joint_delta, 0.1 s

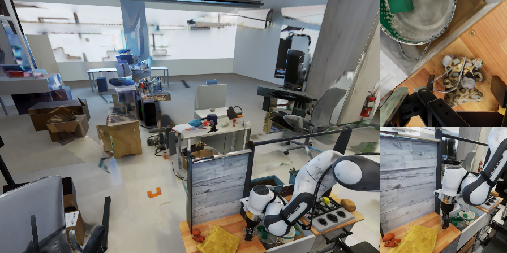R joints -4 66 17 -97 -51 160 -1, 590 176 14, 8 1 -100, -79 61 -6, 74. Camera 4 646 972, 89 -21 -41, -23 -97 0

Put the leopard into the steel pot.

R500500500500500500500496
